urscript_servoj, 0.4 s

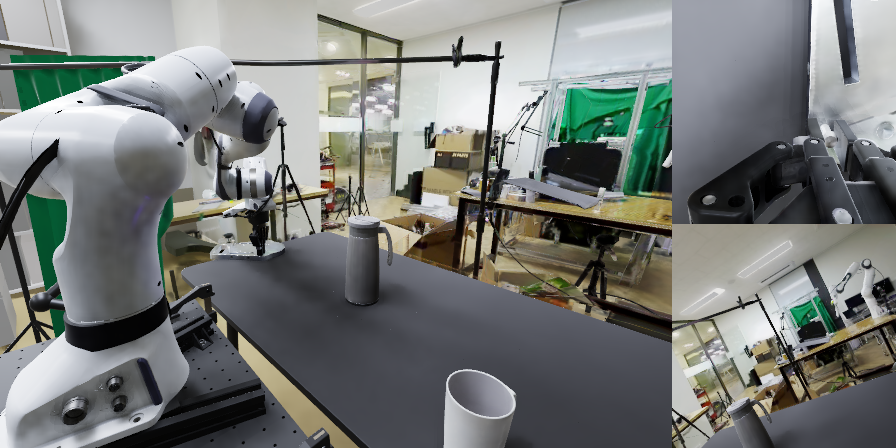R joints 31 62 24 -77 -28 133 110, 479 546 34, -1 0 -100, 75 67 0, 12. Camera -21 -492 456, 62 74 -27, 77 -64 0
servoj([0.5381, 1.0885, 0.4153, -1.3377, -0.4928, 2.3279, 1.9260])
rq_move(218)

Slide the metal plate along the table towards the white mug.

servoj([0.5279, 1.0433, 0.4224, -1.3715, -0.4815, 2.3164, 1.9242])
rq_move(255)
